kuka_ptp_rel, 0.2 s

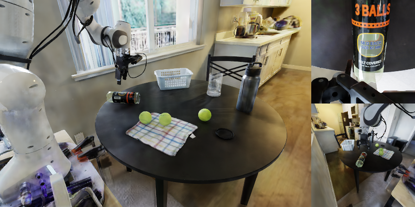R joints 14 20 14 -114 7 132 -102, 515 303 153, -11 15 -98, -81 -58 0, 89. Camera 18 -572 500, 59 66 -46, 73 -68 -4

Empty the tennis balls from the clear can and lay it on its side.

PTP_REL {A1 0.00, A2 -0.10, A3 0.00, A4 -0.08, A5 0.02, A6 -0.01, A7 0.00}
